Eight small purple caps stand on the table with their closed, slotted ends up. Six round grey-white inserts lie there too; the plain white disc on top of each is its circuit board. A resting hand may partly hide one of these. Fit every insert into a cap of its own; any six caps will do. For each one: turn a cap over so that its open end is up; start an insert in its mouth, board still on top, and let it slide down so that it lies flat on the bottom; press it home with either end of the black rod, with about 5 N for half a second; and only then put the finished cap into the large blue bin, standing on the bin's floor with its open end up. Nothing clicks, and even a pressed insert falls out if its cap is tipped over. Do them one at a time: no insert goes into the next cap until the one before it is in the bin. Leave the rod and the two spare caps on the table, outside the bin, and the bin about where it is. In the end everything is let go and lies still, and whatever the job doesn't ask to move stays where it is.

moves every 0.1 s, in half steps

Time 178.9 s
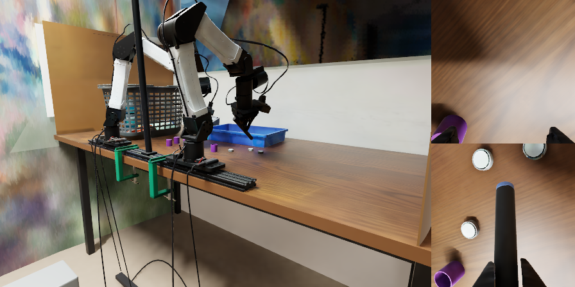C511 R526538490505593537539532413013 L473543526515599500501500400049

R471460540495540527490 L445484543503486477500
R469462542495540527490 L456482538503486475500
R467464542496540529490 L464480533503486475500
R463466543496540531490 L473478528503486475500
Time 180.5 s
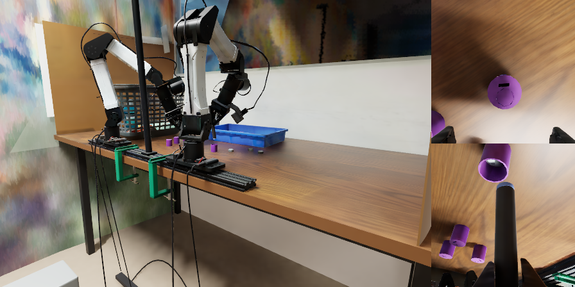C511 R495534502457587523469510405013 L458544537539592508521500402052

R501496526503510512490 L498480512503494490500
R505498526505508505490 L503480508503496490500
R509500525504504501490 L505482505501496490500
R511500523 L504482503501496492500
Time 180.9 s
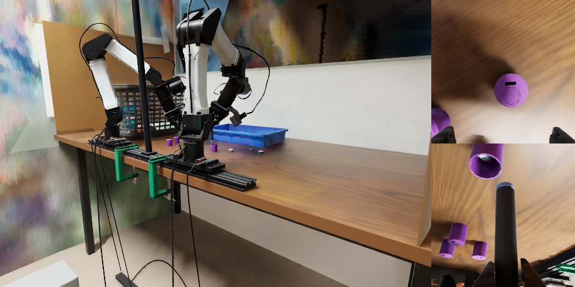C511 R493536502452585521466504406013 L458544538540591509522500402052

R511502523504502498490 L504482503501496492500
R513496523507502495490 L504480503501498492500
R513492523507502495490 L504484503501498494500
R513490521507502495490 L502492502
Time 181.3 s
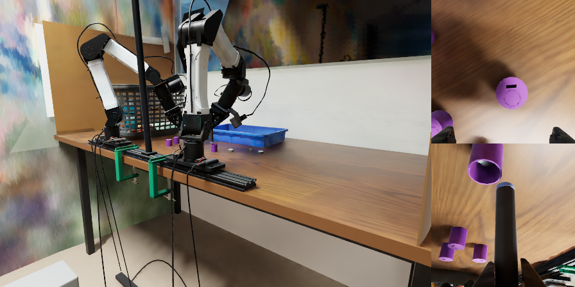C511 R493537502452585521466503406013 L458542538543590510522500402052

R513490521507502495490 L502496502
R513490521507500495490
R513488521509500495490
R510488519507500495490
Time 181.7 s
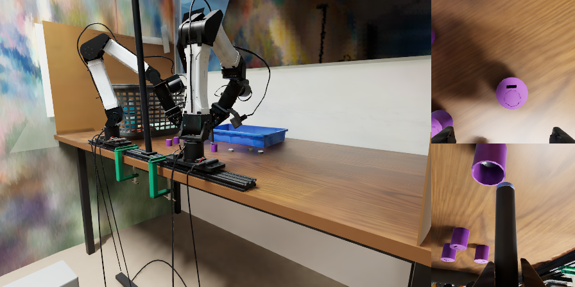C511 R494537503452585521465503406013 L458542538543590510523500403052

R508488515507500495490
R505492509
R504496503
R502496502
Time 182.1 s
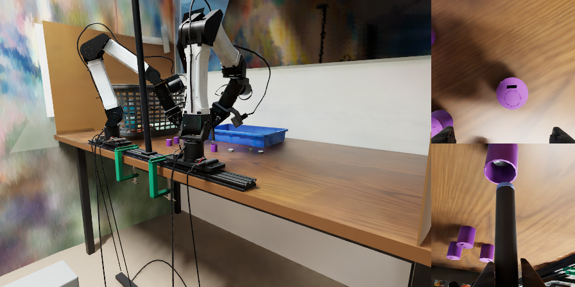C511 R495536505453585523465506406013 L458542538543590510523500403052

R502496502
R500496502
R500496502
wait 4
R504502501500502500490
R506508503
R504510501498502502490
R500514500494500503490
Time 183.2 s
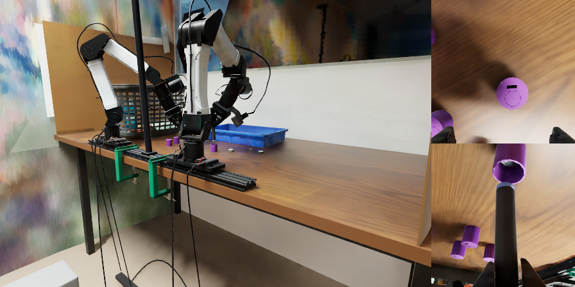C511 R495536506454585525465508407013 L458542538543590510523500403052

R500520498493500505490
R500522498493500505490
R500522498493500505490
R500518498492500503490
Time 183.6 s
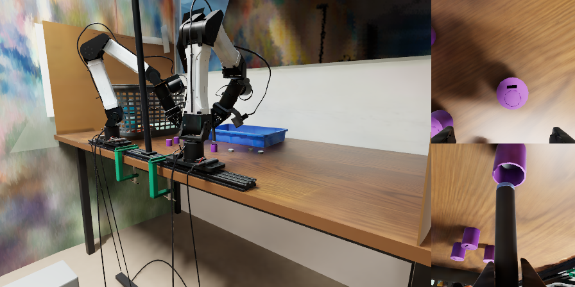C511 R495537506454585524465507407013 L458542538543590510523500403052

R500516496494500503490
R500516496494500503490
R500516496494500503490
R498514496494500503490
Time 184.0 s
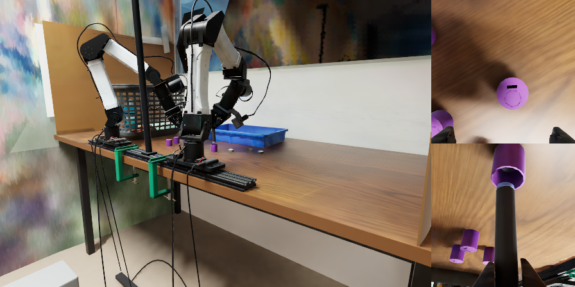C511 R495538506453585523465506407013 L458542538543590510523500403052

R500508496
R500506498
R500504498
hold
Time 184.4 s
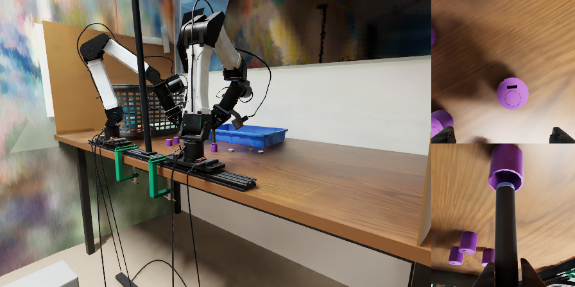C511 R495538506452585522465505406013 L458541538543590510523500403052

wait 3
R500508498
R502514500496500502490
R502518498494500503490
R500516498494500503490
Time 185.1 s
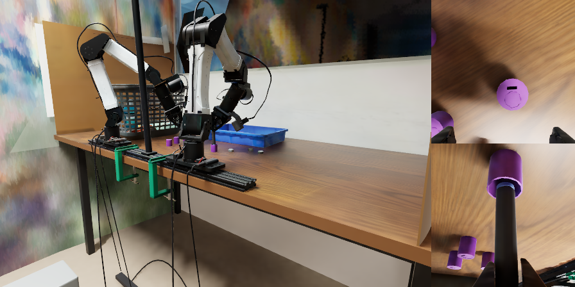C511 R496540506451585520465502406013 L458541538543590510523500403052

R502514500496500502490
R502516502
R502520502496500502490
R502520500494500503490
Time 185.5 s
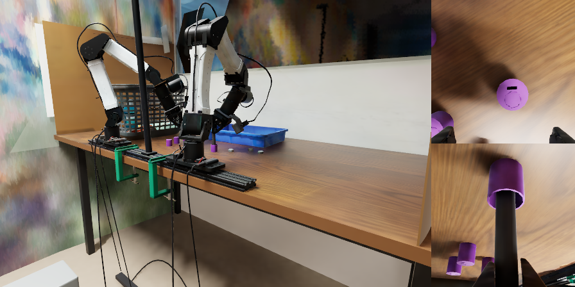C511 R496543506450585519465500406013 L458541538543590510523500403052

R502522498492500503490
R504520498494502503490
R504518498
R505524495492502503490
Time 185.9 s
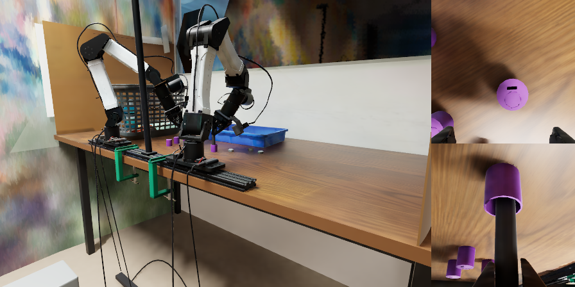C511 R496544506449584518464498407013 L458541538543590510523500403052

R505528493492500503490
R505532493490500503490
R505532491490498501490
R505534491490498497490
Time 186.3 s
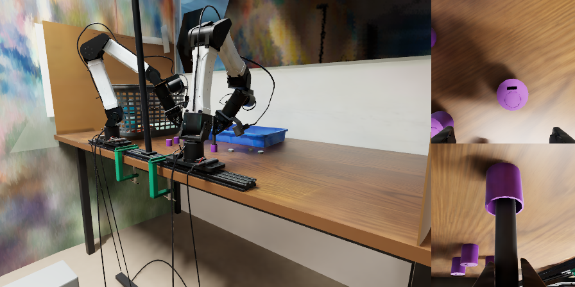C511 R496544506447582519461496408013 L458541538543590510523500403052

R503534490492498497490
R503534490492496497490
R503534490492496497490
R503534490492496497490
R503534490492496497490
R503534490492496497490
R503532490491496495490
R503532490491496495490
R503534490491496495490
R503534490491496495490
R503532490491496495490
R503532490491496495490
R503534490491496495490
R499518492495494493490
R493504495501492490490
R493492493503492490490
R493480491504492487490
R495468489507494489490
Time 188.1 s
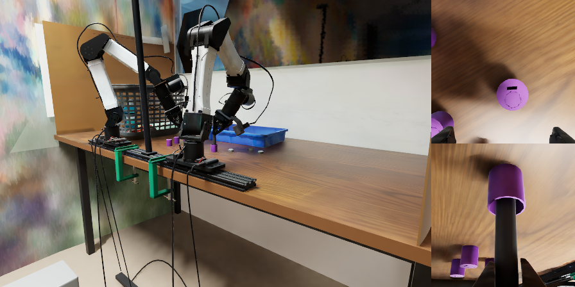C511 R496544507449584519462497407013 L458541538543590510523500403052

R493458489511496489490
R488452487513496490490
R486450484511496491490
R491448479509492489490
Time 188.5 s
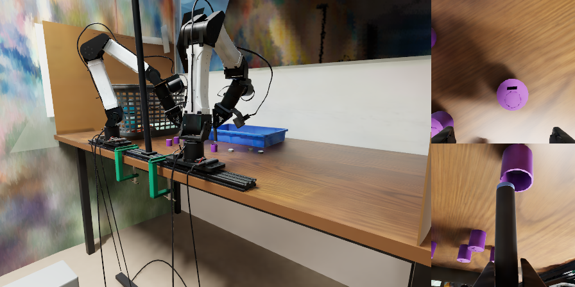C511 R497536507454585525463507407013 L458541538543590510523500403052

R500448480506488485490
R524462479509480475490
R550472482514474464490
R562484476515470458490
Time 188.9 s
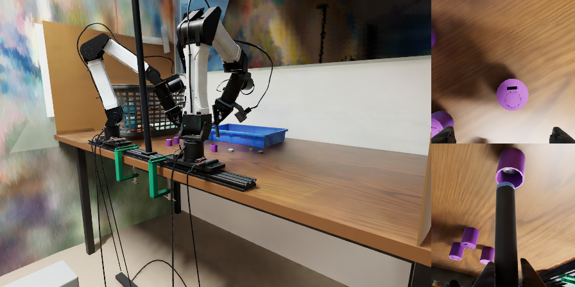C511 R500533503460589524471512405013 L458541538543590510523500403052

R569492473514468454490
R569498473516466452490
R569504469516466452490
R564512462512466452490
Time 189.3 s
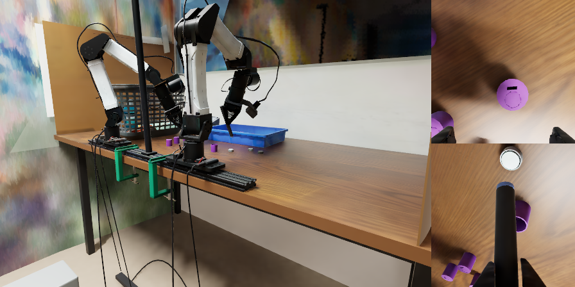C511 R510533502475593527485524404013 L458541538543590510523500403052

R559516458508464453490
R560516460508464453490
R560516460506464453490
R557516459506464451490
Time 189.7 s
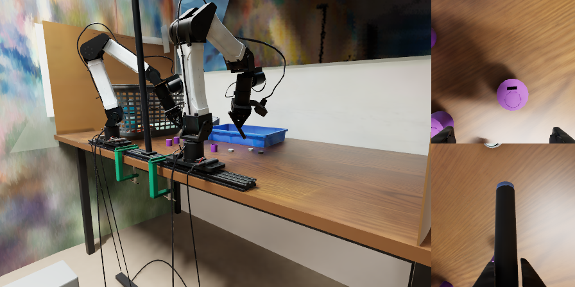C511 R523536497495594533508533406013 L458541538543590510523500403052

R556516461506462451490
R555516459506462451490
R554516461504462453490
R550520462504462453490
